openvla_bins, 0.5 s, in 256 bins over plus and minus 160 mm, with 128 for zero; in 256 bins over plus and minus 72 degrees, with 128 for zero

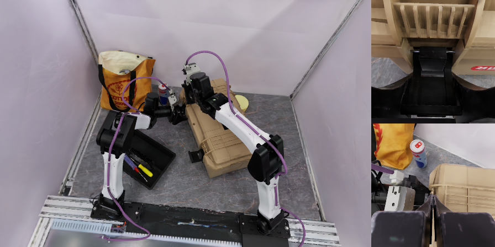R 9 -134 926, -36 -43 83, 92 -32 23, 0. L -9 -50 1058, 92 -12 38, 32 78 -53, 50. Camera 953, 3 -55 -84

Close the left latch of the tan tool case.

128 128 127 128 128 128 0 112 128 115 128 128 128 146
